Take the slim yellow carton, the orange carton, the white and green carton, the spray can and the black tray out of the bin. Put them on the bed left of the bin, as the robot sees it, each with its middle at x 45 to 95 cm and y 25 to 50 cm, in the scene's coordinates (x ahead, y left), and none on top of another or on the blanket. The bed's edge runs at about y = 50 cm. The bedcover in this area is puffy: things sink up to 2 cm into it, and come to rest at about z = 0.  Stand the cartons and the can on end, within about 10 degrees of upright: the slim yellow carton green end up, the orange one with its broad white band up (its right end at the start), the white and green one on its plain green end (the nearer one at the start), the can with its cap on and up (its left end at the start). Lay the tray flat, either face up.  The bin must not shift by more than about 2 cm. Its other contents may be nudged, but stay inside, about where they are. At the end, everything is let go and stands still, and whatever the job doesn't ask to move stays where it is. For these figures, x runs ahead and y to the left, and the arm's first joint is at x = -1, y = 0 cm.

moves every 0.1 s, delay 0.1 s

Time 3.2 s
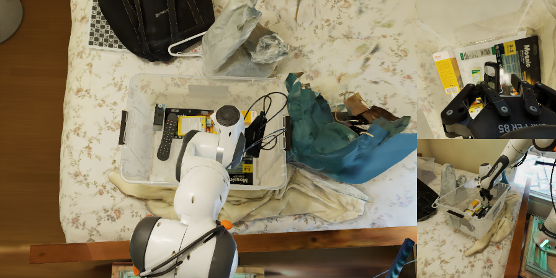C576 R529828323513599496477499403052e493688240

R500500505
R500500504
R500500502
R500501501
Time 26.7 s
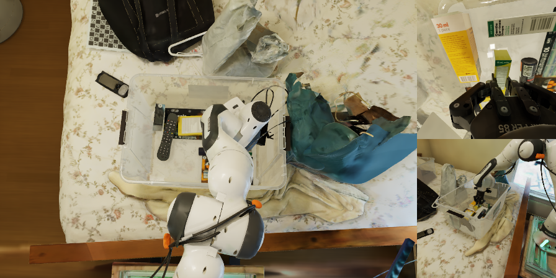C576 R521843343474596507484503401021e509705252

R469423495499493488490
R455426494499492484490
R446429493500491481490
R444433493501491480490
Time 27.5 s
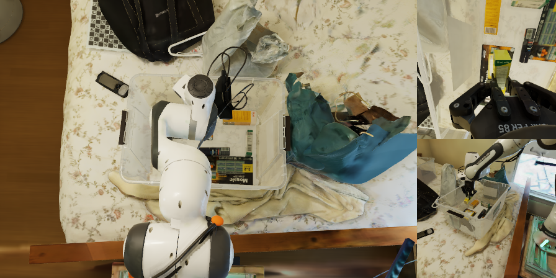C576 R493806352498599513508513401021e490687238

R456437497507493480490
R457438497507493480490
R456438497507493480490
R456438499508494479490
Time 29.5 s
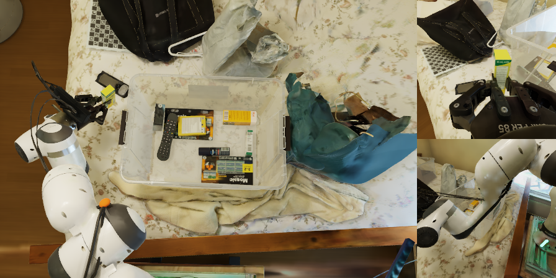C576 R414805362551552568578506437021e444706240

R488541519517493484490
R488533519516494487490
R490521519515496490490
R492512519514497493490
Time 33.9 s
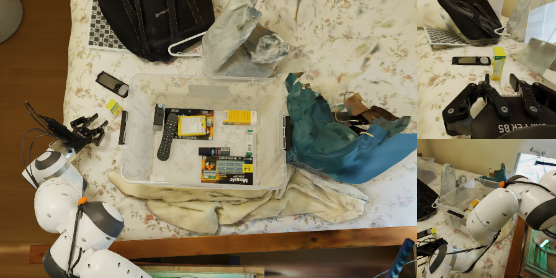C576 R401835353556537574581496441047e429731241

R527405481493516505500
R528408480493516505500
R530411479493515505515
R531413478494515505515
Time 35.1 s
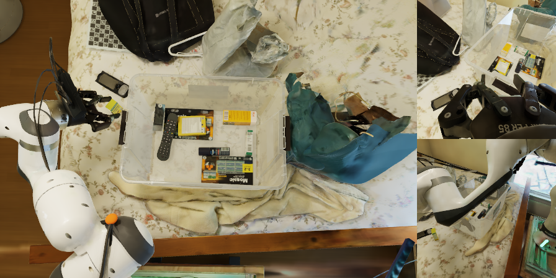C576 R433777345569564533548494412062e453692233

R580513475496515510500
R578522476496514511500
R574529476496514511500
R571533476497514511500
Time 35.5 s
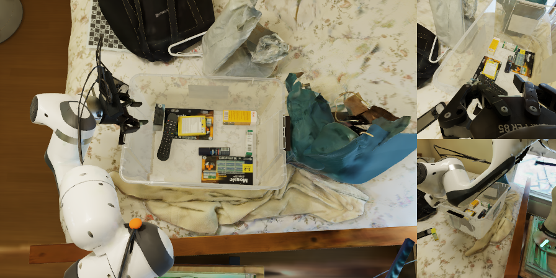C576 R455783341566573519535492406062e463687232

R566537476497514511500
R563540476497514511500
R559543476496514510500
R556545476496514510500
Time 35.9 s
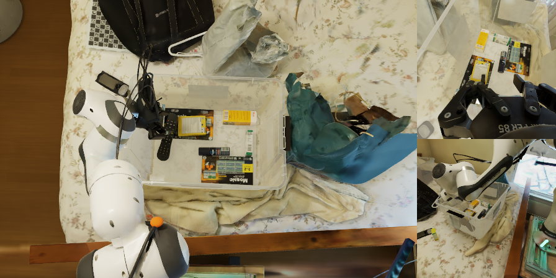C576 R474797336559581506522491403062e470686233

R550548478496514509500
R545552481496514508500
R539552484496512506500
R534550486497510505500
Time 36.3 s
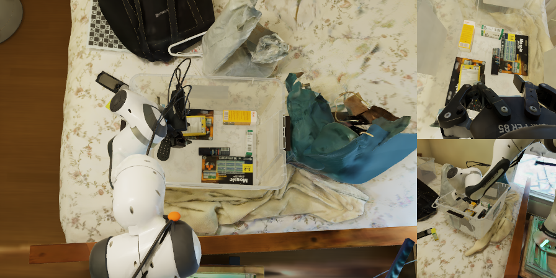C576 R489812330550586494510487401062e475688237

R529545489498507503500
R526540491499505501500
R522532493
R520527494
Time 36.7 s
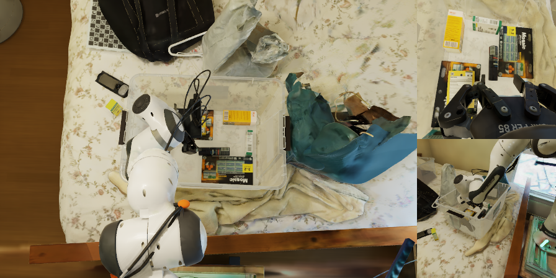C576 R497827327546588488504484401062e477692244

R517519495
R516514496
R513506497
R510501498
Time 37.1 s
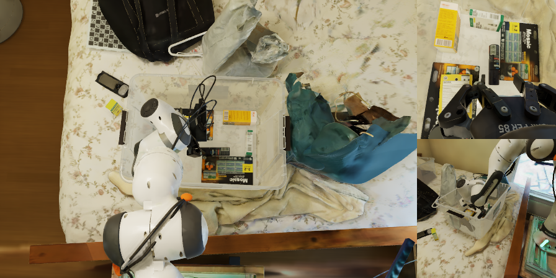C576 R500835326545588487504484401062e478696247

R509497499
R508495499502501498500
R508495499502501498500
R508495499501501498500
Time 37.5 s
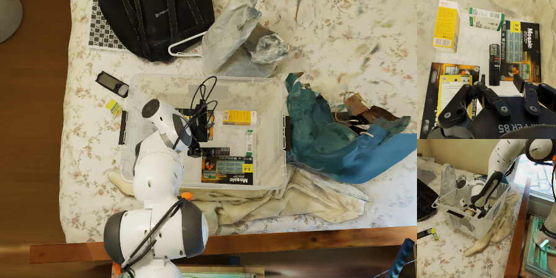C576 R500836326545589487504484401062e478696248

R508495498
R506495498
R503496498
R500496498
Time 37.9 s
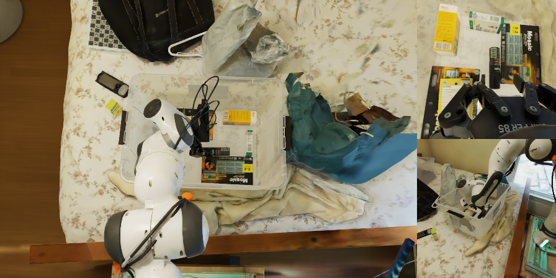C576 R503835326546588487503484401062e478696248

R499496498
R498497498
R498497498
R498498499
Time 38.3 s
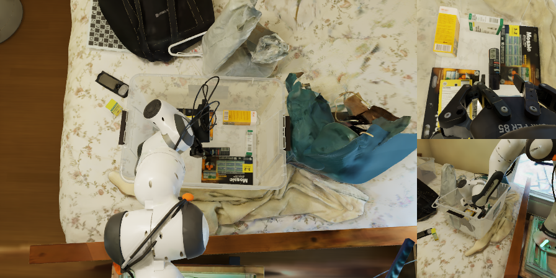C576 R503835326546588488503485401062e478696247

hold
hold
hold
hold
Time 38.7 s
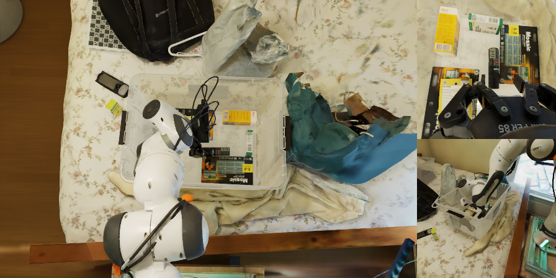C576 R502834326546588488503485401062e478695247

hold
R504508501
R508514501
R513524503
R518533507
R519539507
R520541508
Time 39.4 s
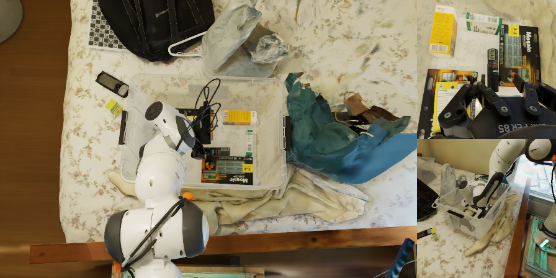C576 R505838325546588487503484401062e479697249

R518537508
R516533509
R513528509
R511525508
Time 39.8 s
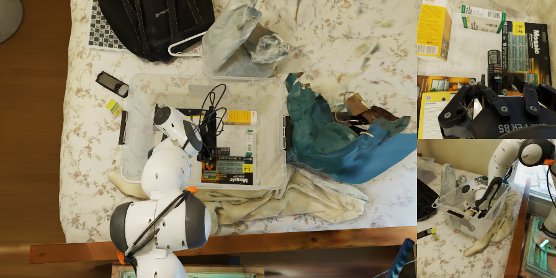C576 R509846323546588486502483401062e480701252

R509521508
R508519508
R507515507
R505512506
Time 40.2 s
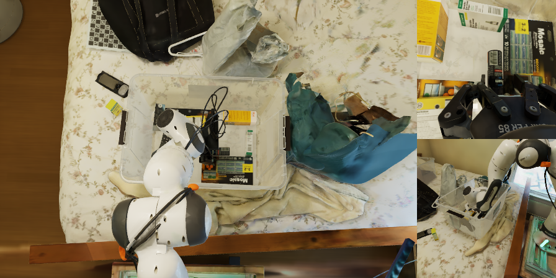C576 R511850322546588486502483401062e480703254

R504510507
R504509507
R504508507502500500460
R503508507502500500460
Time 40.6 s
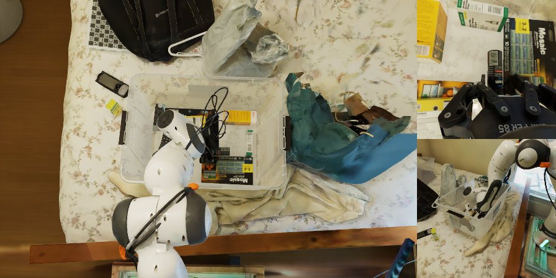C576 R511851322546588487502484401060e480704255

R503508507501500500460
R503507505501500500460
R503506504500500500461
R502506501499500500466
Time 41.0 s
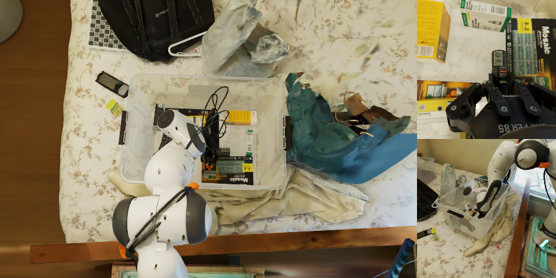C576 R511851324546588488503485401034e480704255

R502506501499500500466
R502506501499500500466
R502506501
R502506501
R502499501
R502493501
R502482501
R502471500
R501455500
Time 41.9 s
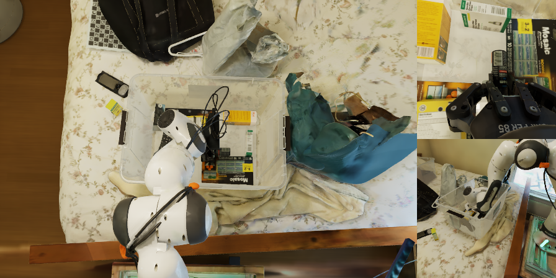C576 R512851324546588488502486401034e480704254

R499441498499500500490
R489429499503503501490
R478423498506507502490
R464423497511511503490
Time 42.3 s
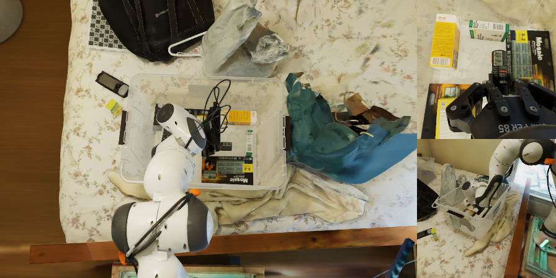C576 R512839329547588491500490401034e481699250

R453426496515516504490
R446432496517518504490
R444437495517519505490
R444439496518519505490
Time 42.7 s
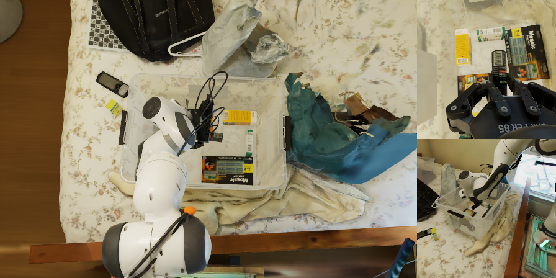C576 R501820334544590501488507401034e479689240

R446440497518520506490
R446440498518520506490
R447440498518520507490
R446440499518520507490
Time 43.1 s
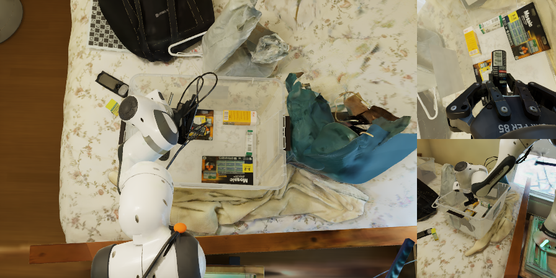C576 R486805338541590513470527409034e477683231

R446440500518519507490
R446440502518519507490
R447440505519519506490
R448442508519519506490
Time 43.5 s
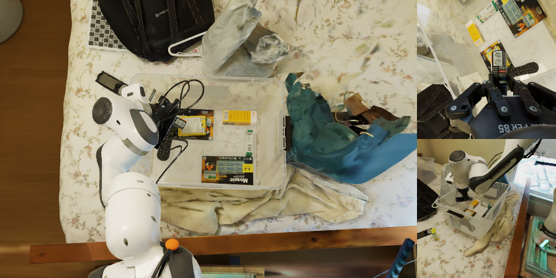C576 R469790342537590524451541423034e475679224

R448444509519519505490
R447448511519519506490
R446451512519518506490
R445458513519518506490
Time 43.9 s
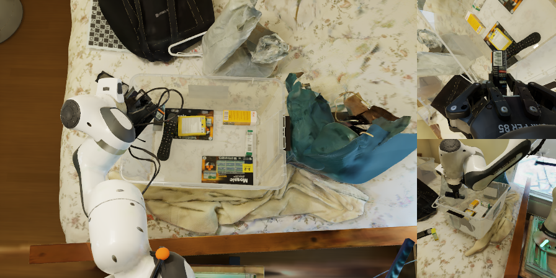C576 R453776347536586537435551444034e473678220

R444463514519518506490
R443474516519518507490
R441483519519518507490
R441495521518518508490
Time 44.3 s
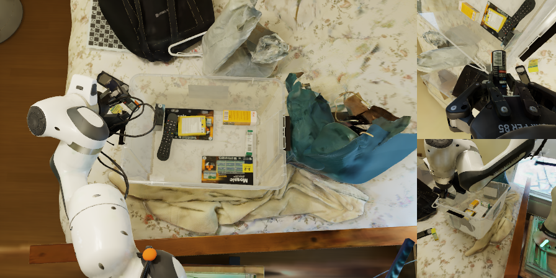C576 R436766351535580548422554467034e469679220

R441503522518519508490
R442516522519518509490
R444524522519518509490
R447536522520518509490
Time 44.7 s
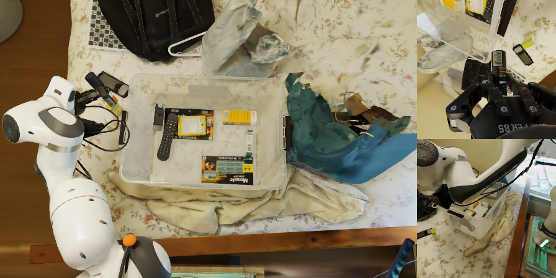C576 R418769356535574557413548491034e460684225

R449544522520517509490
R453552522521517510490
R454557521521516511490
R456559520522515511490
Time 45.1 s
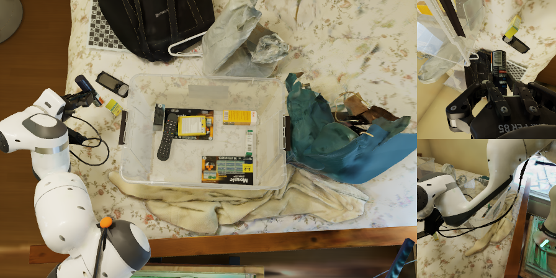C576 R404784360538566564409538516034e449695232

R458560519522514512490
R460558518522513512490
R461557517523513512490
R466552515521511510490
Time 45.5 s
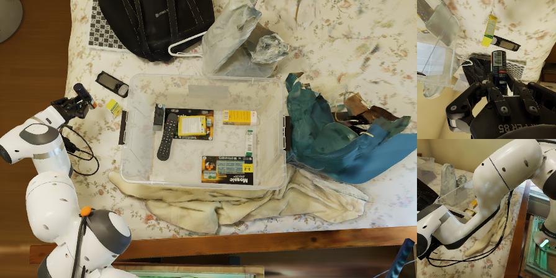C576 R394805363540558571409520536034e436710237

R470546514519510508490
R477537512515508505490
R482529511512507503490
R487521509509505502490
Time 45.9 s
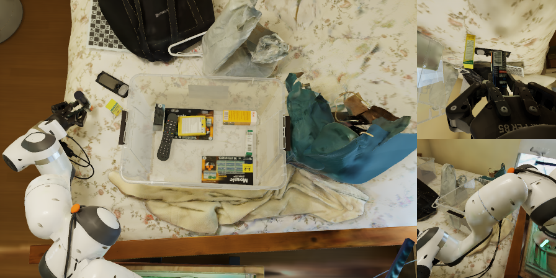C576 R387822364542551575411505546034e428727239

R491517507507504501490
R494513505505503499490
R496511503504502498490
R497509502503502498490
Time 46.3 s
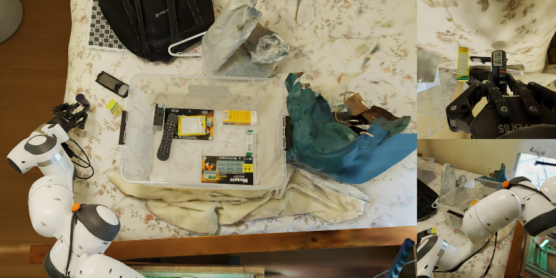C576 R385831366542548577412500548034e426737240

R498507501502502498490
R498505501502502498490
R498504501502502498490
R499504501501502498490
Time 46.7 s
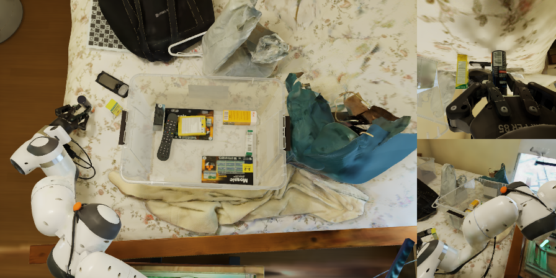C576 R384836366542548577412499548034e425741241

R499503501501502498490
R500503500501502498490
R500502500501502498490
R500502500501502498490
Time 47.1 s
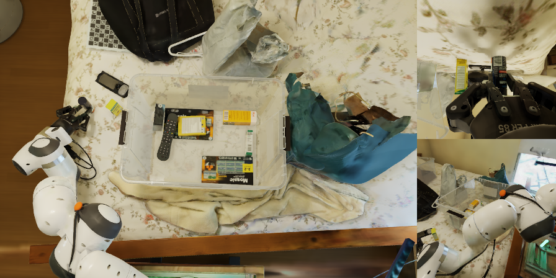C576 R384839366542547578412499548034e425744241

R500501501501502498490
R500502500
R501504500
R501504499
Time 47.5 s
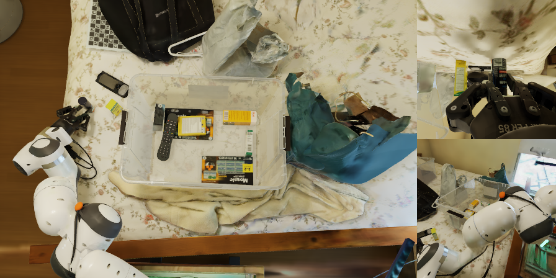C576 R384840367542546578412499548034e425746241

R501504498
R501504498
R501504498
R501504497
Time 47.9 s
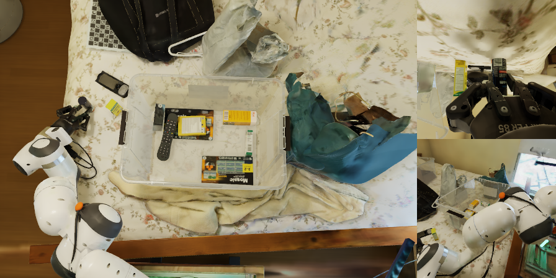C576 R384840367542546578412499548034e425747242

R501504497
R501504497
R501504497
R501504497
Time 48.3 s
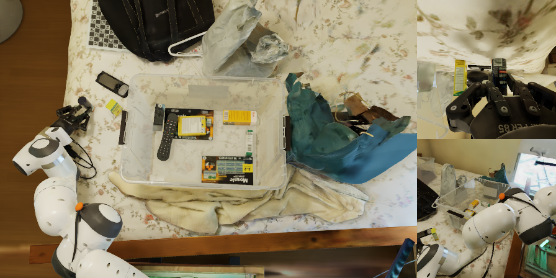C576 R384840367543545578412499548034e425748242

R502504497
R502504497
R502504497
R501502498499501500526
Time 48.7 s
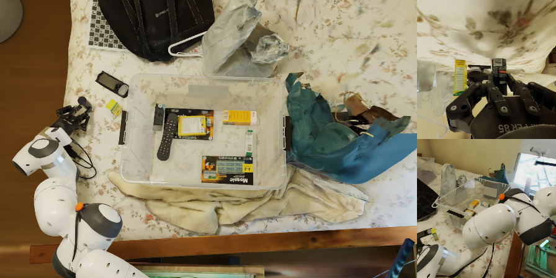C576 R384840367543545578413500548034e425748241

R500499499500500500526
R500499499500500500526
R499497500500500500518
R497493500500500501509
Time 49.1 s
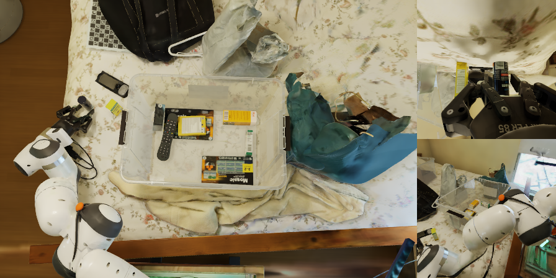C576 R384842367544545578413500549055e425749241

R496490501
R494487496
R491485491
R487480482
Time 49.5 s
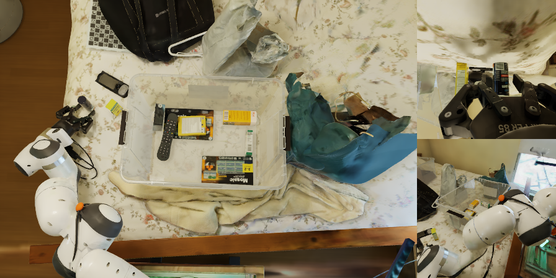C576 R384842367543545578413500549060e425749241

R484474474
R489461466498501500500
R497449461495503499500
R514435463490505498500
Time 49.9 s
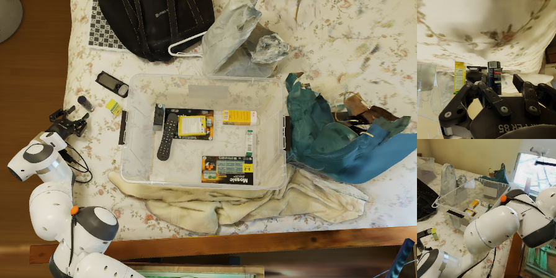C576 R378839362542545579412499547060e423745239

R528425465485506497500
R542420469480505496500
R550419471477505496500
R556421472476504497500
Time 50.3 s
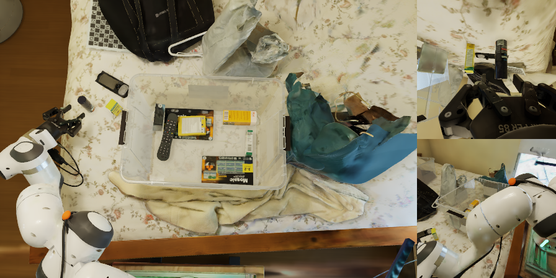C576 R383821358548550572415506552060e425729235

R558425471476503498500
R560429470476502498488
R561433469476501499488
R564438469477501499492
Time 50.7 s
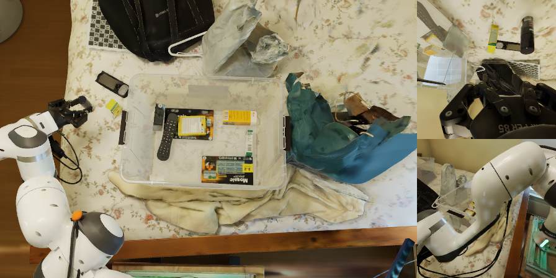C576 R398800356553562559418519554052e435710235

R566441470477500500500
R570447471478500501500
R572452471478499501500
R576460471478498502500
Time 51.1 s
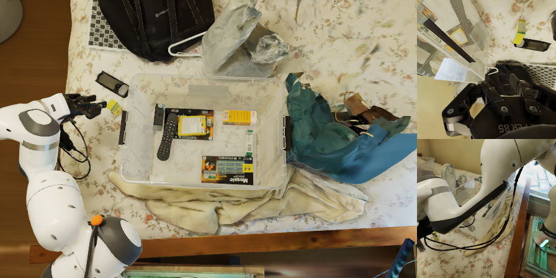C576 R417785354555571544420530552048e447697233

R578466470478498502500
R579476470479498503500
R579484470479498504500
R578496470479497504500
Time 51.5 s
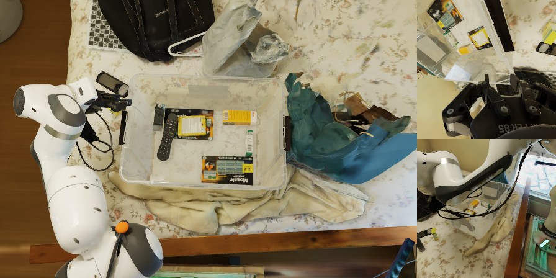C576 R440776351555579528420539546048e458689231

R578504470479497504500
R576514471480496504500
R574520472480496504500
R570525473481496505500
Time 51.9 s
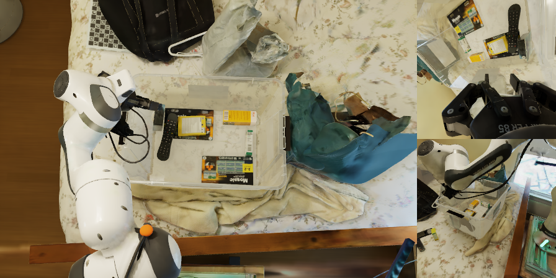C576 R464780347553584512419545538048e466685231

R567528475481496506500
R565531478482496507500
R564534482483496507500
R564536484484495507500
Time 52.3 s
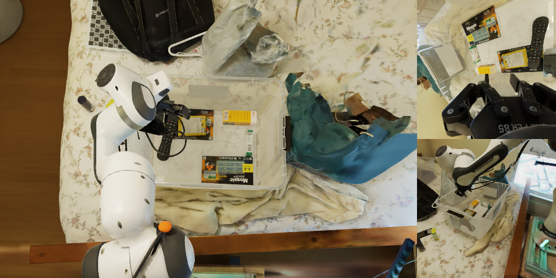C576 R486789341549587495417549528048e472686235

R564538486484495507500
R563538487485495508500
R563538488485495508500
R561536491486495508500
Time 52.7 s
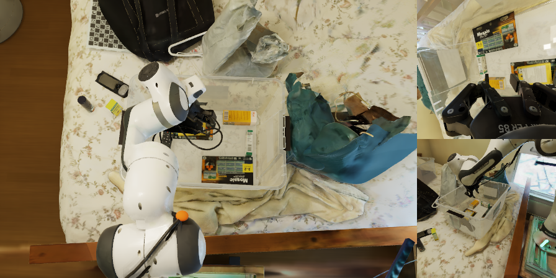C576 R507802336545587480414548517048e478690241

R559535494487495508500
R553535497489496508500
R547534500491496507500
R538534503494497505500
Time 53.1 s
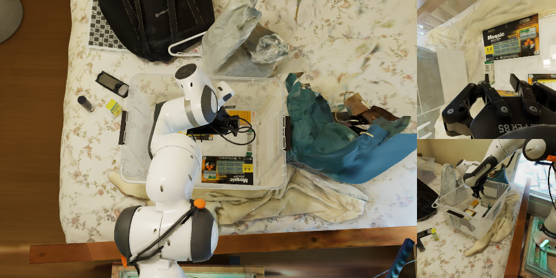C576 R526814332540586469411544508048e484697249

R530533506496497504500
R521530508499497503500
R515527510500497502500
R511520510501498502500
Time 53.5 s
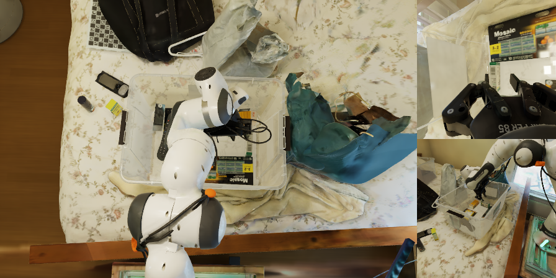C576 R535826331538585464409542505048e488705255

R508514509
R505505508502498502500
R503499507502498502500
R501494506502498502500
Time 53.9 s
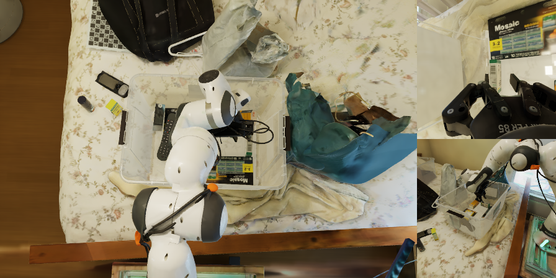C576 R538832332538585464409542505048e489709258

R500492506502498502500
R500492505
R500493504
R500494503
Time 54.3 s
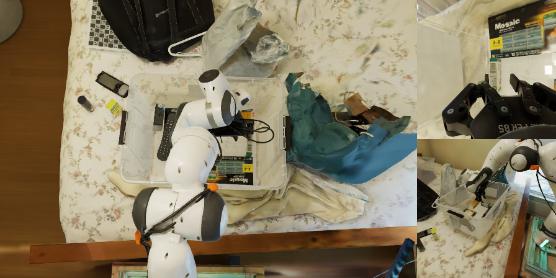C576 R538832333538586465409542504048e489709259

R501494501
R500495499
R499495498
R499497497
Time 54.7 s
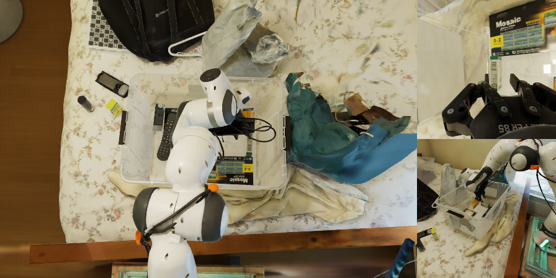C576 R538831334537586466409541504048e489709258

R498499496
R498500496
R498501496
R499501497
